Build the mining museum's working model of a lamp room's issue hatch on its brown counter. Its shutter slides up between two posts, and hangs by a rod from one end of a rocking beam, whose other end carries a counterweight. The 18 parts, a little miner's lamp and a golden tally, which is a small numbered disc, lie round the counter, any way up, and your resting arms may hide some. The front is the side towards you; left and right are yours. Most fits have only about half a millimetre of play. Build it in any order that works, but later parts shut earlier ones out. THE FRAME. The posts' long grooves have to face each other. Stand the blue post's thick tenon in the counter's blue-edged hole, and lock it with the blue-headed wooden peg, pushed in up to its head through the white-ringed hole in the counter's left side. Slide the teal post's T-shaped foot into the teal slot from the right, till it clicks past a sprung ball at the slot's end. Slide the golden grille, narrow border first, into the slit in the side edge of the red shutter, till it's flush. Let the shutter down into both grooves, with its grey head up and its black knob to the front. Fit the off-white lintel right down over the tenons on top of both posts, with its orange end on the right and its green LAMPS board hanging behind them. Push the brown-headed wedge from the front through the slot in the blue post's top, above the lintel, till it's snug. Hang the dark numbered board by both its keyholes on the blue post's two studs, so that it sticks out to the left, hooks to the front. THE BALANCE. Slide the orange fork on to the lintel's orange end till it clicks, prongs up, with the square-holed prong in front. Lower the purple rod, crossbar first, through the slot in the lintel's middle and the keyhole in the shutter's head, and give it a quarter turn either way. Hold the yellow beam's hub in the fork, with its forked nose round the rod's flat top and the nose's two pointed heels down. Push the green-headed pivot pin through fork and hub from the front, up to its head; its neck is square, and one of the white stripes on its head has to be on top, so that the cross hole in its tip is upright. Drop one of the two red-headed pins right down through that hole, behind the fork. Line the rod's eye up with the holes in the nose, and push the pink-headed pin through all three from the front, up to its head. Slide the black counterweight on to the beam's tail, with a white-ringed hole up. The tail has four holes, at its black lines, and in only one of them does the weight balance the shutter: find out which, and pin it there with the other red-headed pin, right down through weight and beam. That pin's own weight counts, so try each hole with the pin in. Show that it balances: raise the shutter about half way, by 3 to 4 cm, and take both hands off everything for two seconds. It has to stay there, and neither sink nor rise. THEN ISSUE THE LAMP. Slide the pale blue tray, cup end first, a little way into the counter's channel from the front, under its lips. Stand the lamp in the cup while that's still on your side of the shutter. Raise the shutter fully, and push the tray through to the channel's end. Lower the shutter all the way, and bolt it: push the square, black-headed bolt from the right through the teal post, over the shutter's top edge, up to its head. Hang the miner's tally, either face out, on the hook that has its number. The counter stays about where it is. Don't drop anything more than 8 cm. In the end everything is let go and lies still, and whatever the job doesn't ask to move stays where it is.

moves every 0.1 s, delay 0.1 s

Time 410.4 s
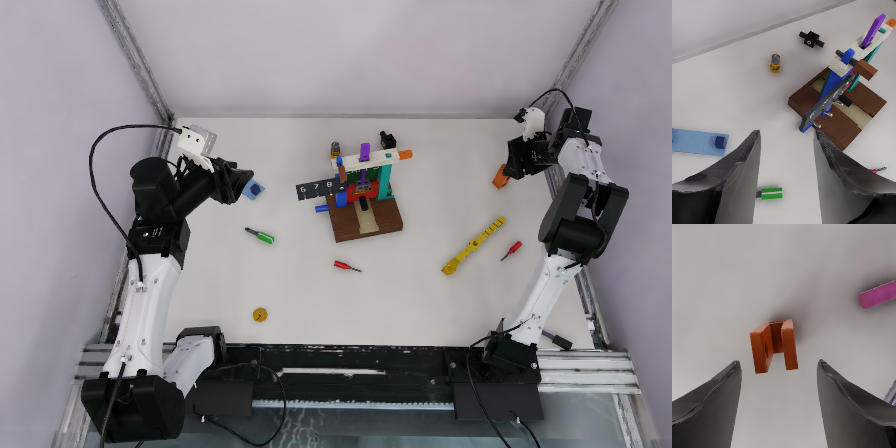C561 R613720420471575559591502541053 L450665378556515581583489445036

R488483493491526489500
R487492493492528489500
R491495490493531489500
R496493490497533489500
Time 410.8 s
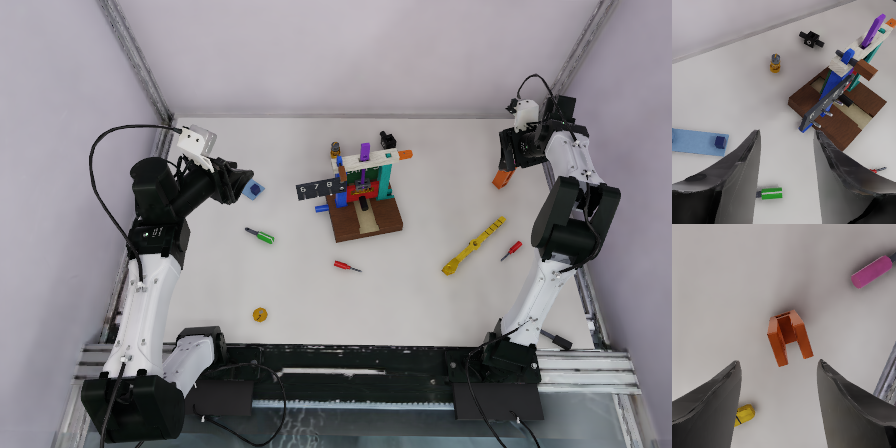C561 R607720419489583555597497523053 L450665378556515581583489445036

R500488494501534488500
R502486498505534489500
R504485501508534489500
R506486502511534490500
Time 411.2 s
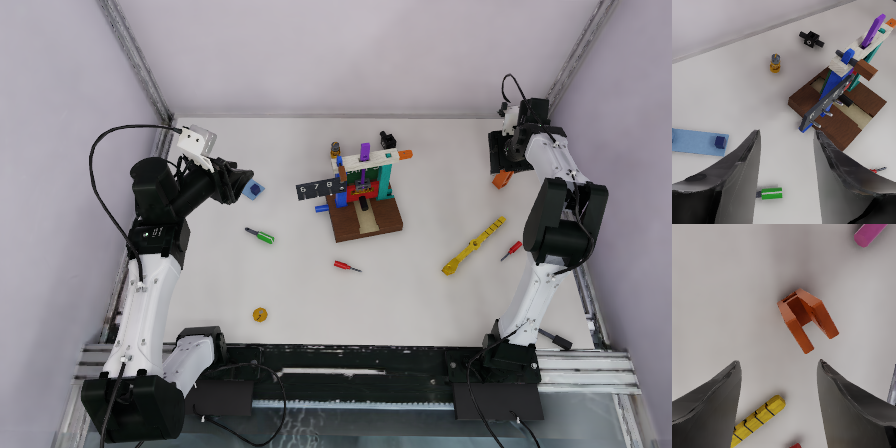C561 R604722417510585552599489498053 L450665378556515581583489445036

R507486503513534490500
R508485504515533491500
R508484506517533491500
R509483507519532492500
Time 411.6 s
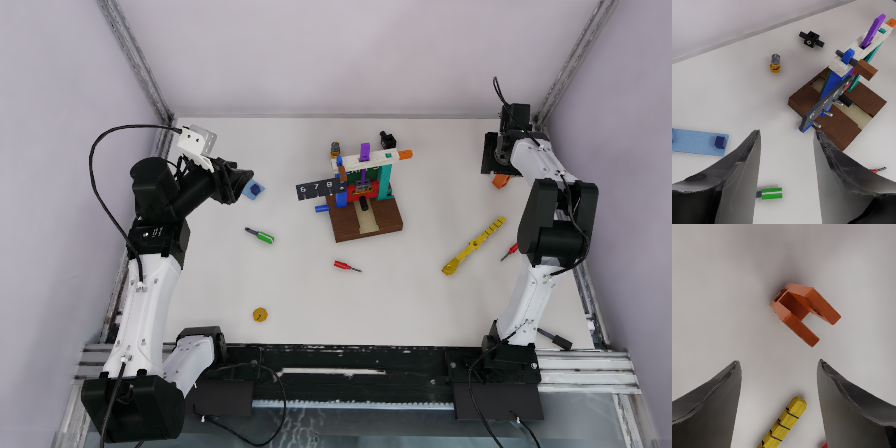C561 R603724417527581552596484476053 L450665378556515581583489445036

R510483508520532492500
R511483508522532493500
R512483508523532493500
R512485506523531493500
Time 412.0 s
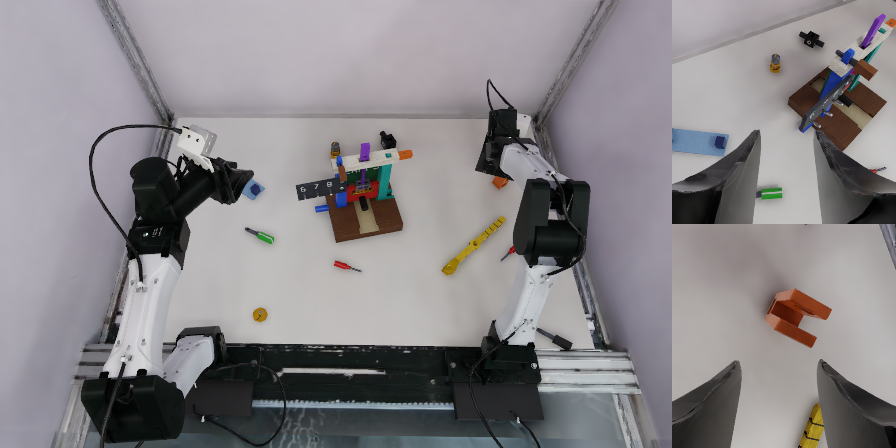C561 R604725418543573553586484451053 L450665378556515581583489445036

R512486506523530493500
R512487505524530493500
R511488504524529493500
R509492501520525494500
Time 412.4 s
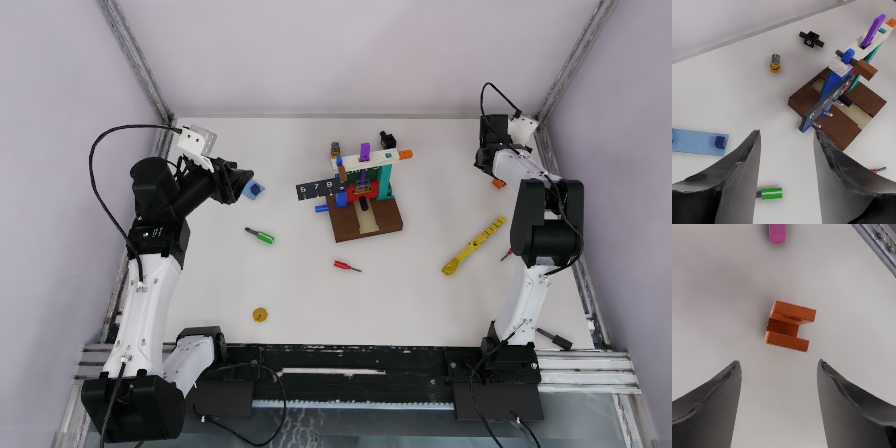C561 R606724420559561552570494429053 L450665378556515581583489445036

R507496499516520494500
R505499497512517494500
R504500496509513494500
R504500497506510495500
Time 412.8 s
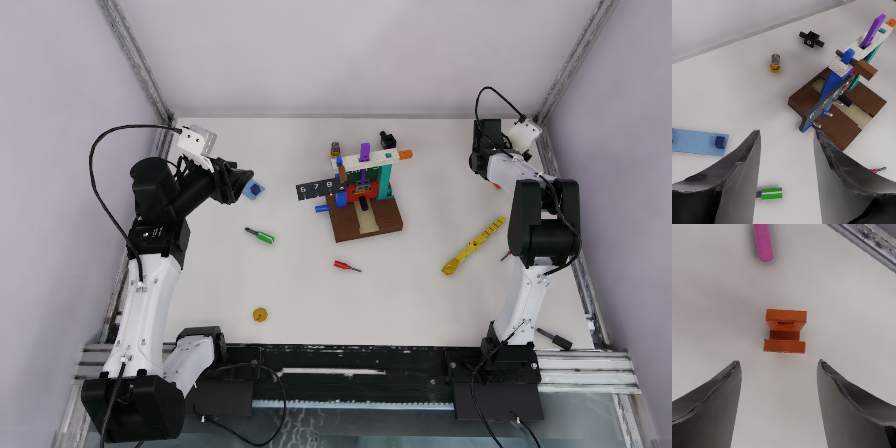C561 R607724420566555551561501421053 L450665378556515581583489445036

R504500497504508495500
R505500497502507495500
R505500497502506495500
R504500497501505495500
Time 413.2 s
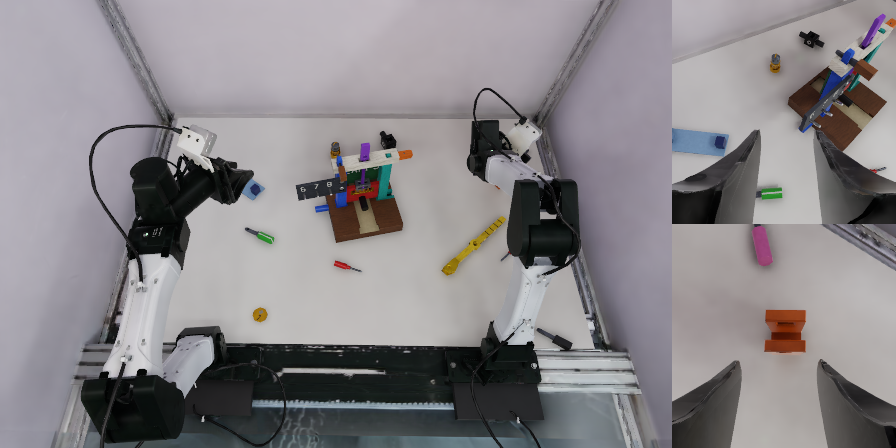C561 R607724420568553551558503418053 L450665378556515581583489445036

R504501497501505495500
R503501497500504496500
R503501497500503497500
R503500498
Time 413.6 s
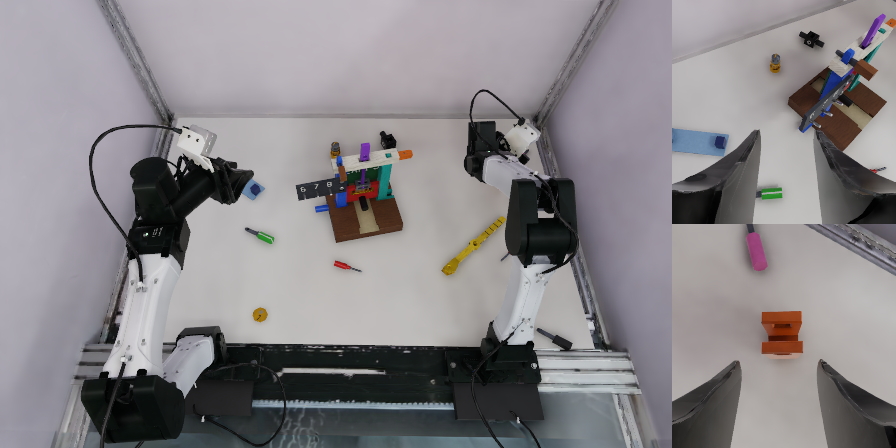C561 R607724420572550548555502416053 L450665378556515581583489445036

R502499498
hold
hold
hold
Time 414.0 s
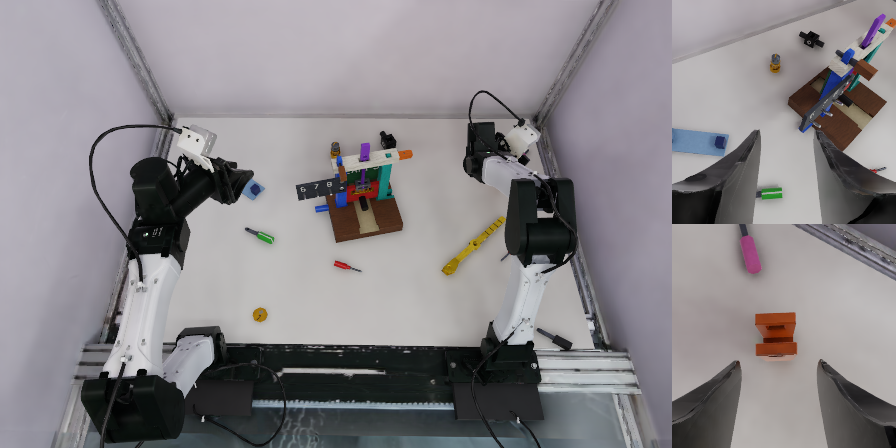C561 R608724419573549548554501416053 L450665378556515581583489445036

hold
R505505507501498501500
R510510512502498500500
R509511512502497500500
R510516510500497501500
R510516508499497501500
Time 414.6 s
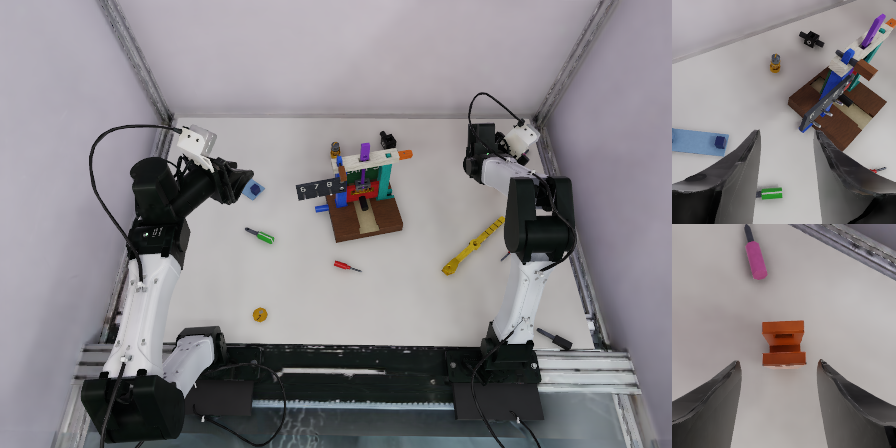C561 R609726421573547549554503416053 L450665378556515581583489445036

R509514508499497501500
R507514508499496501500
R505511506499496501500
R504510505499497502500
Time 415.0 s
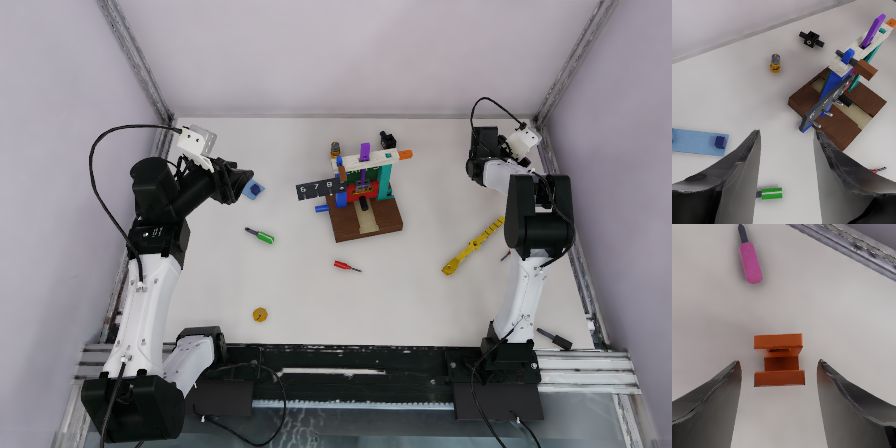C561 R612730423573547549554503416053 L450665378556515581583489445036

R505510504499497502500
R505511504498497502500
R506512503498497501500
R504510503498497501500
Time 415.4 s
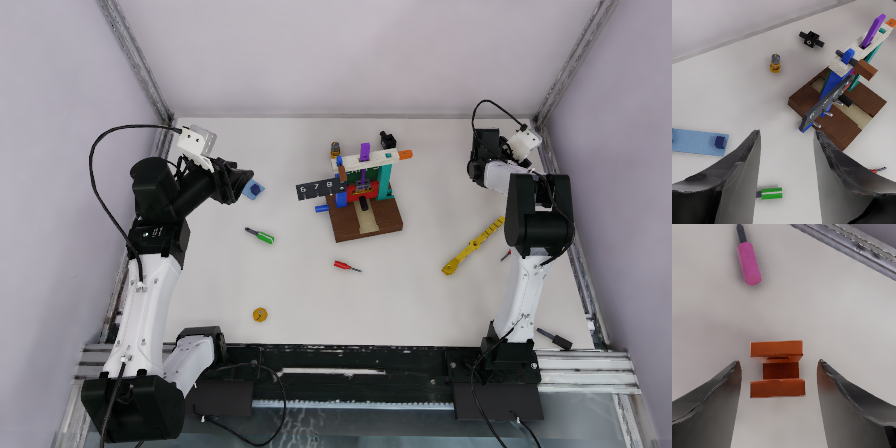C561 R613731423573547549554503416053 L450665378556515581583489445036

R502508503498497501500
R501505503498497502500
R501504503498497502500
R501504503499497502500
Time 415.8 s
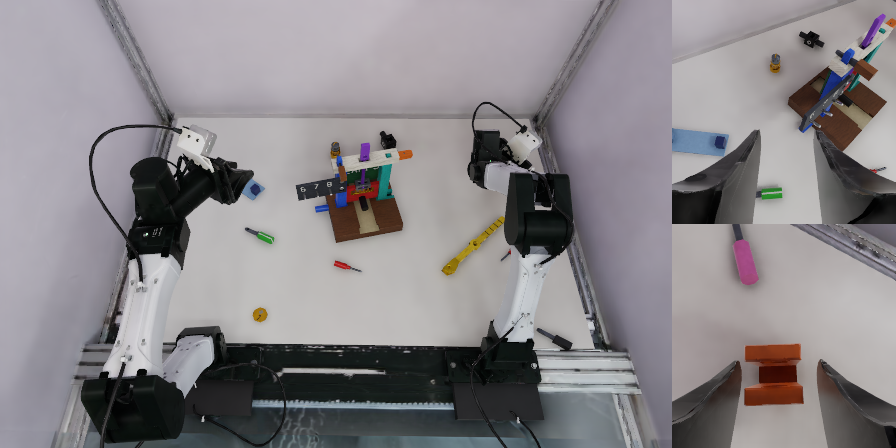C561 R614733423573547549554502416053 L450665378556515581583489445036

R501503503499497502500
R501503502
R500502502
R499501502
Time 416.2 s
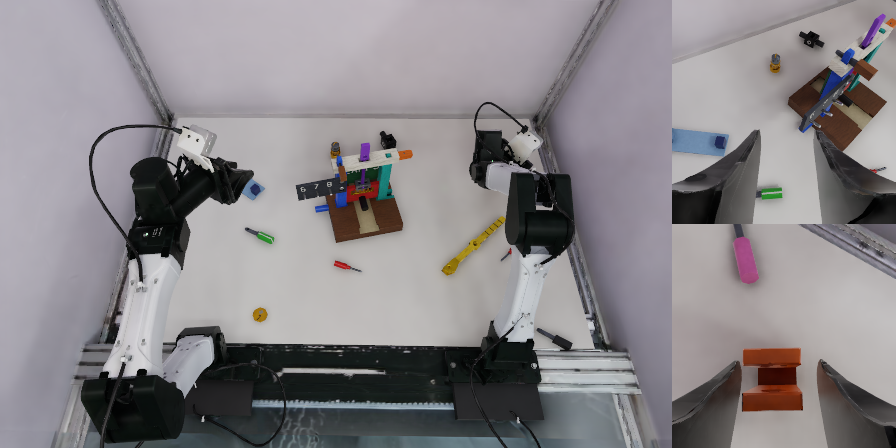C561 R614734423572549550556502417053 L450665378556515581583489445036

hold
hold
R500498501
R500498501
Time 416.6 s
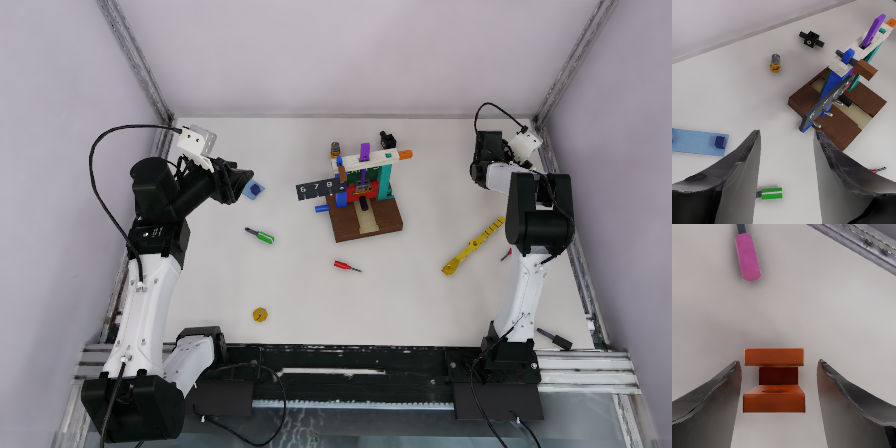C561 R614734424571550550557502418053 L450665378556515581583489445036

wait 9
R500499500
R500500500500500500500
R495494497
R490488495
R485479491499502500500
R483471487499503500500
R483463487501504499500
R487456489503504499500
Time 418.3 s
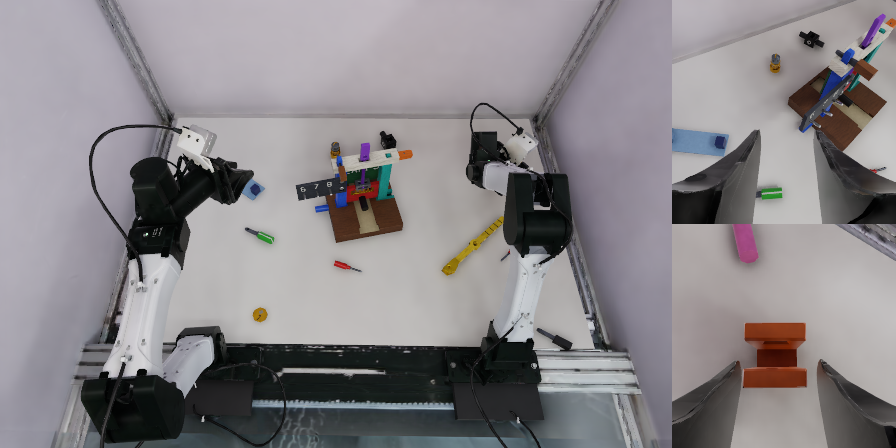C561 R610735421570552548557499418053 L450665378556515581583489445036

R494460492505504499500
R499470494504504499500
R501479495503503499500
R501483496502503499500
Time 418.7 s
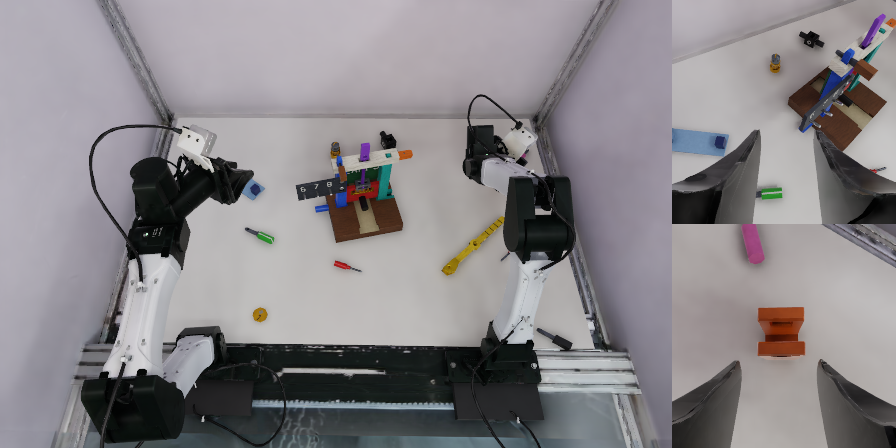C561 R608728420571551548556500417053 L450665378556515581583489445036

R501483497502502499500
R501483497503502499500
R500483499503502499500
R500484500503501499500
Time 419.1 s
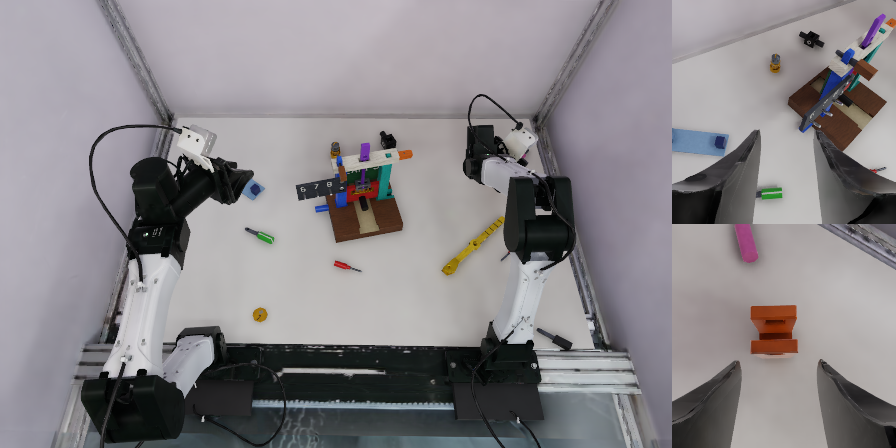C561 R608726419572551547554500416053 L450665378556515581583489445036

R499491500
hold
R500503499
R500504499
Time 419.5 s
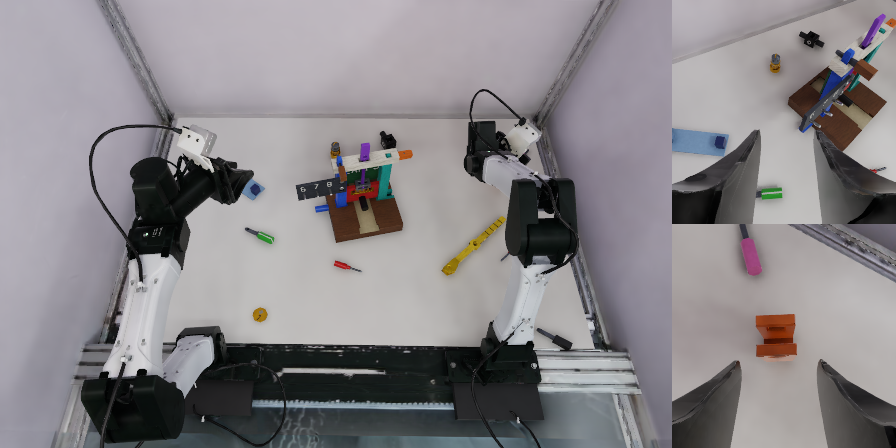C561 R608723419573549548554502416053 L450665378556515581583489445036

R500504500
R500504500
R500504500
R500504500
R500504500
R500504500
R500504500
R500503500
R500503500
R500503500
R500503500
R500503500
R500503500
R498497497497495505500
R495490494495489510500
R490487491493483513500
R489479488492480515500
R491478488491478514500
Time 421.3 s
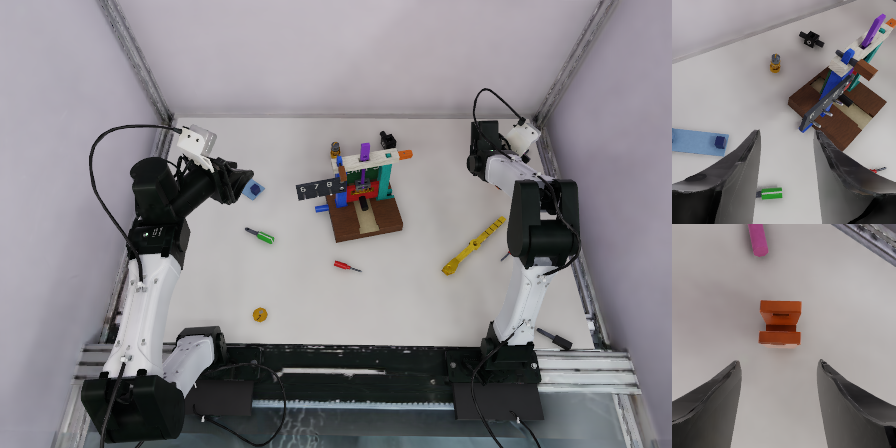C561 R606722418563558552562502422053 L450665378556515581583489445036

R490486488489476512500
R491496491487474510500
R492499494487472508500
R494495497489471507500
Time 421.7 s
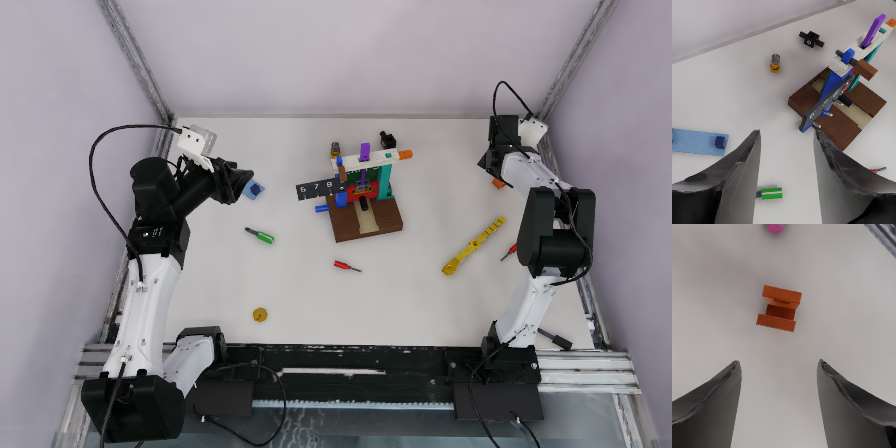C561 R605721415548569555575501433053 L450665378556515581583489445036

R495492500491471506500
R496492502492470506500
R497493502493470505500
R498496502493469505500
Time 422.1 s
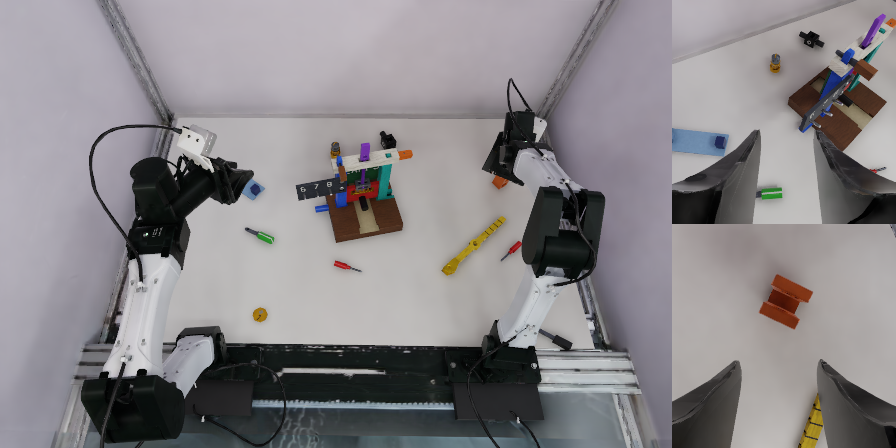C561 R605721415531576557588499453053 L450665378556515581583489445036

R499501502493469504500
R498505502494468504500
R499507502495468504500
R499506502496468505500
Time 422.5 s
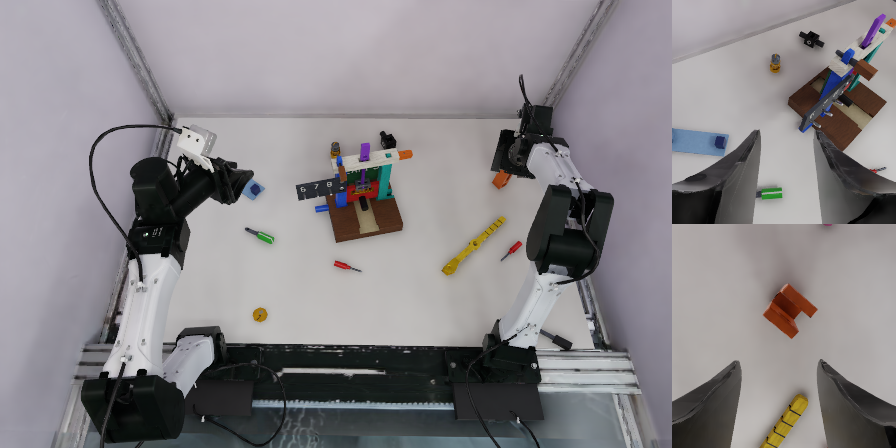C561 R607720415515580558597499477053 L450665378556515581583489445036

R500503503498468505500
R500500504501468505500
R500500504502467505500
R499500504504467505500
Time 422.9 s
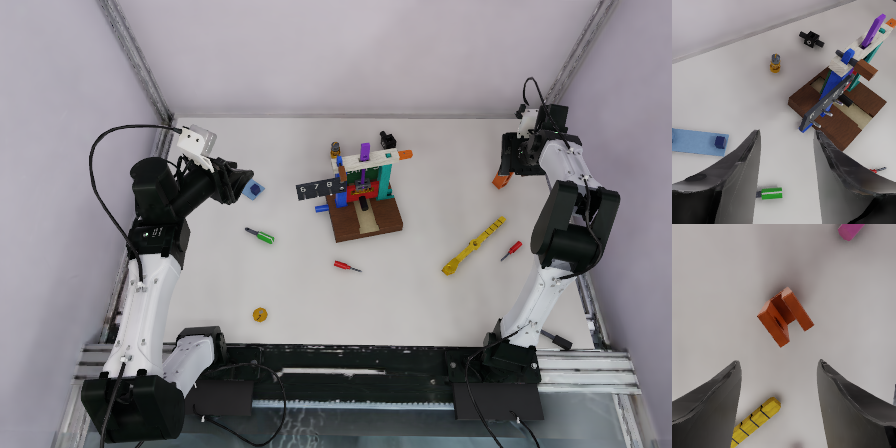C561 R610721415496582557600501506053 L450665378556515581583489445036

R499498505506467506500
R498497504507469506500
R498495504508471506500
R496495503508475506500
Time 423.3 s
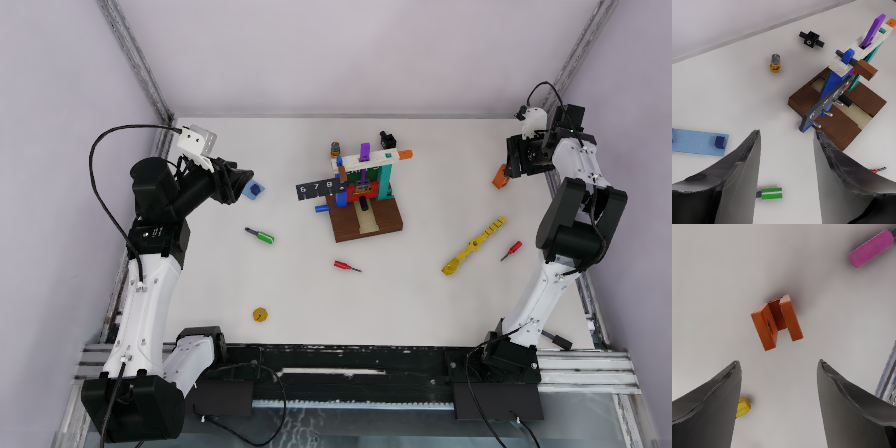C561 R612721416482580557596502528053 L450665378556515581583489445036

R496494503510475506500
R497493503511474507500
R496493503509479506500
R495494503507485506500
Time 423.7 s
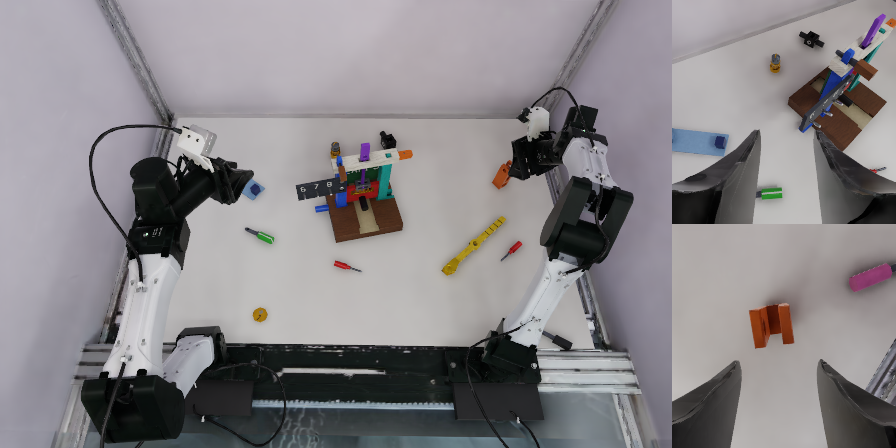C561 R614720417469575558588500547053 L450665378556515581583489445036

R491496500504491506500
R489497500503493506500
R490497500502495506500
R491498500502496505500
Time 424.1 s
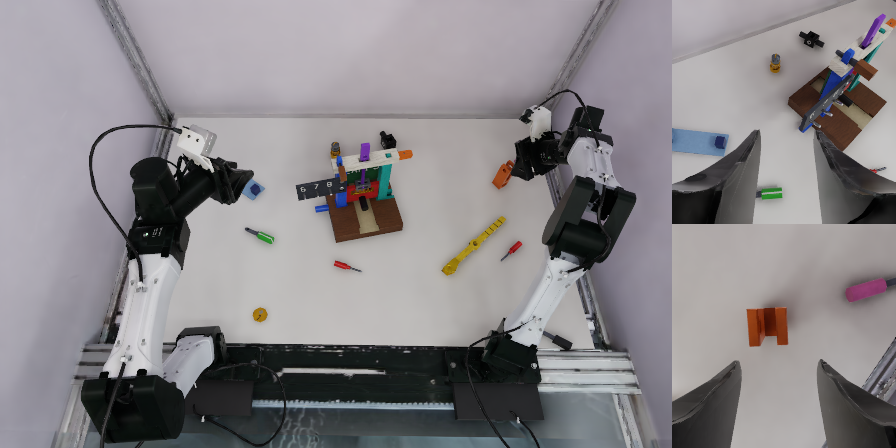C561 R614719418464573558585499553053 L450665378556515581583489445036

R493498500501497505500
R495499500501498504500
R497500500500499503500
hold
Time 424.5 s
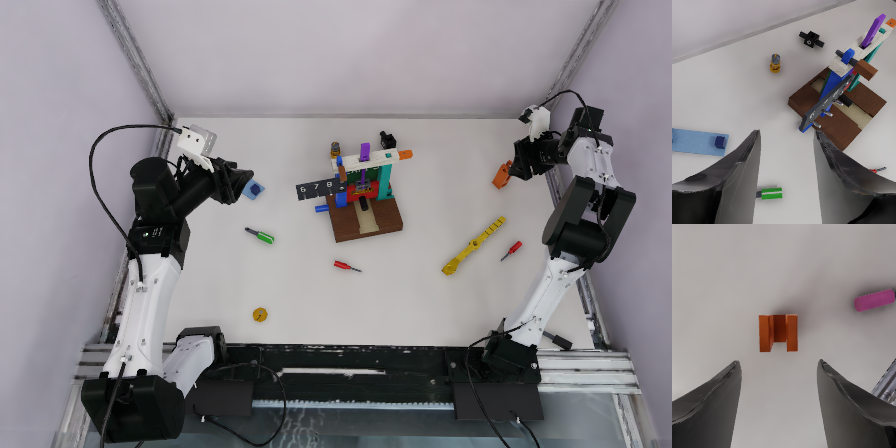C561 R612719418460571558583502556053 L450665378556515581583489445036

hold
R502499500
R502499500
hold
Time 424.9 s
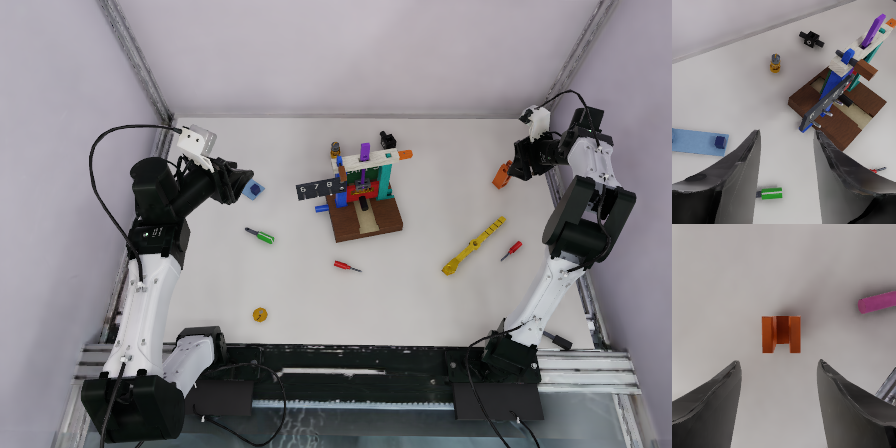C561 R612719418459570558583503556053 L450665378556515581583489445036

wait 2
R497507506501500500500
R495513512
R494514513
R492517513501500501500
R492514511
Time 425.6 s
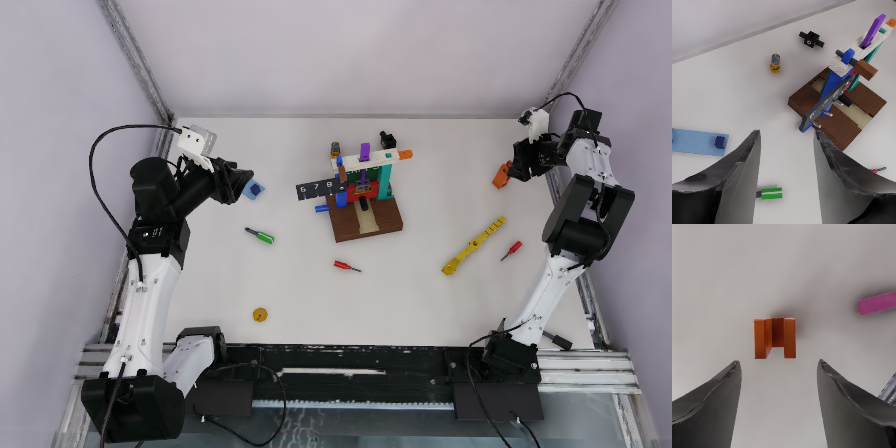C561 R613723419458571557583504556053 L450665378556515581583489445036

R491511511
R490512509501500501500
R491513506
R491515503
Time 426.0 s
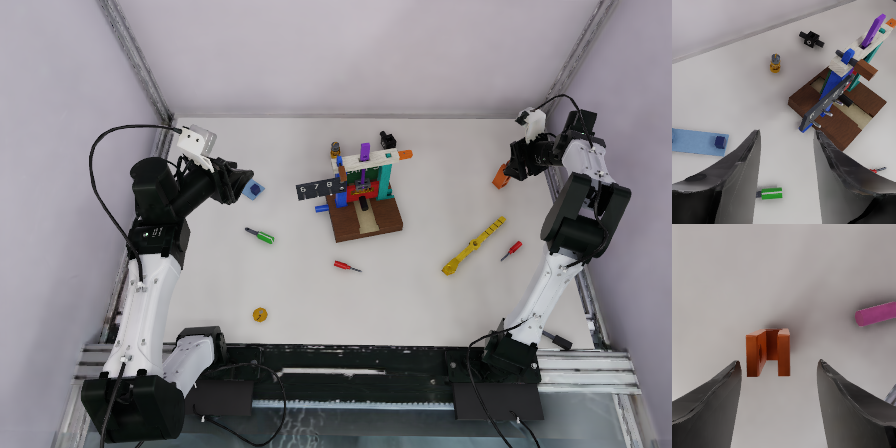C561 R612725422458570559583503556053 L450665378556515581583489445036

R491515502
R490514502499500502500
R489516502
R489516500497500502500
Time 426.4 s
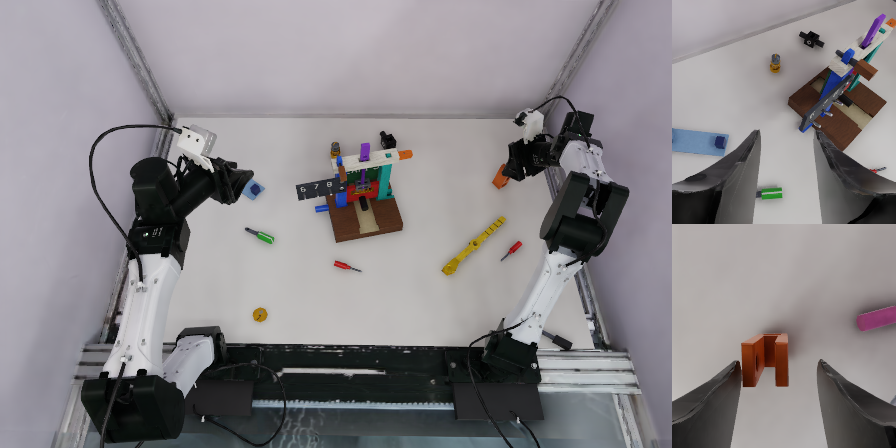C561 R612726423458569559583503555053 L450665378556515581583489445036

R490514499498500502500
R491510499
R492508499
R492508498
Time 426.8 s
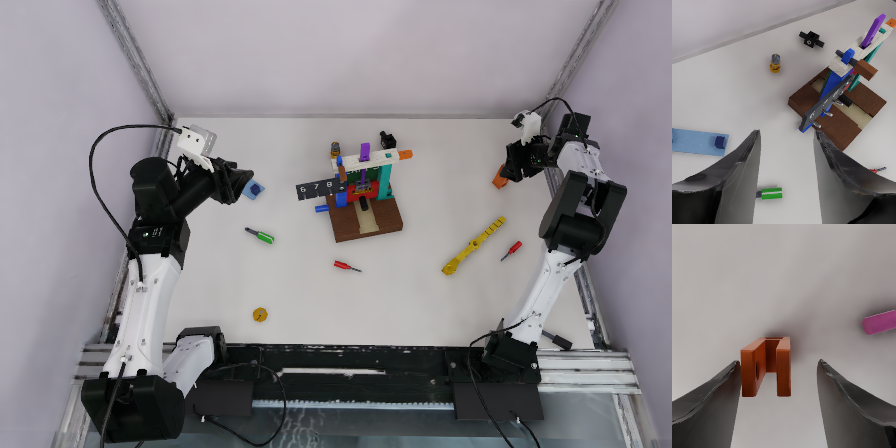C561 R611728423458569558583504555053 L450665378556515581583489445036

R492508498
R492506498
R495503500
R498500501
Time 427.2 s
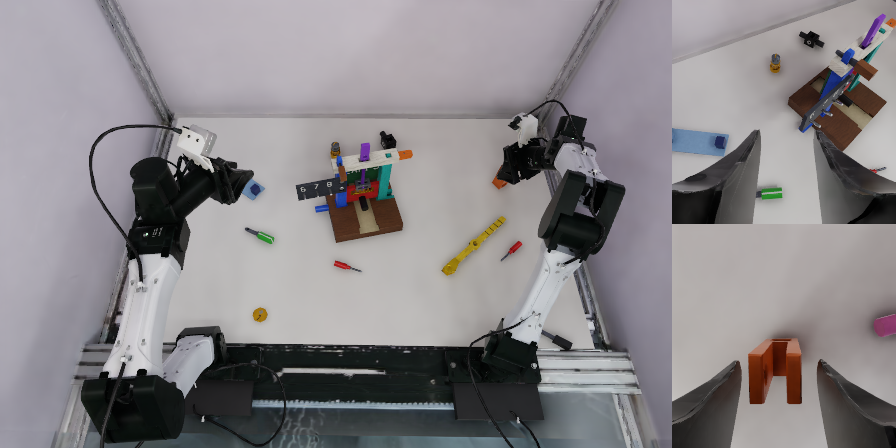C561 R609730422457570557583506555053 L450665378556515581583489445036

hold
hold
hold
hold
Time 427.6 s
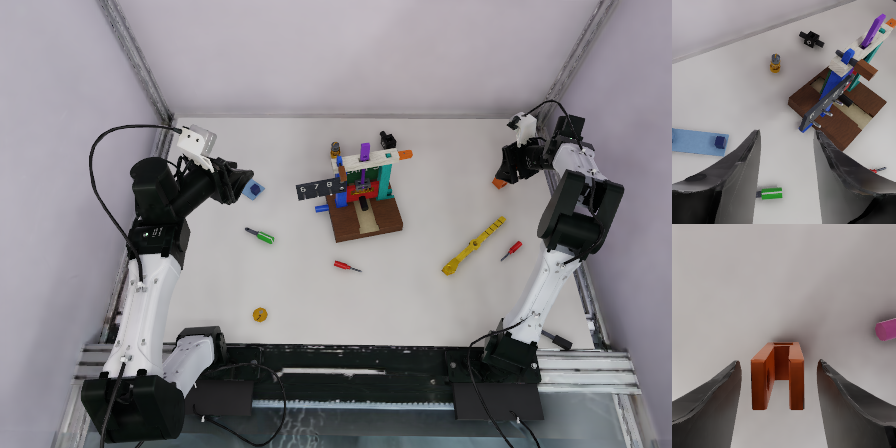C561 R609730423457569558583505555053 L450665378556515581583489445036

R500500499500500500460
R500500500500500500460
R500500500500500499460
R500499500500500500471
